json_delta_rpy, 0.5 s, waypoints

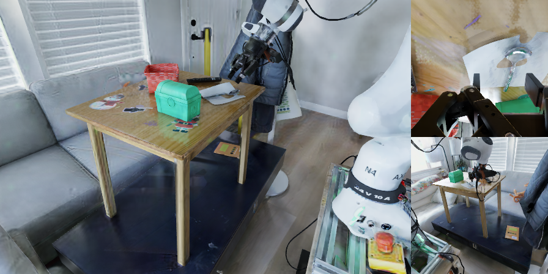R 524 -186 58, 34 51 -79, -82 57 1, 56. Camera 137 678 361, 44 -73 -52, -86 -51 1

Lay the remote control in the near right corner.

{"arm": {"position": {"x": 154.4, "y": -40.1, "z": -1.0}, "rotation": {"roll": -32.3, "pitch": 20.1, "yaw": -21.2}}}
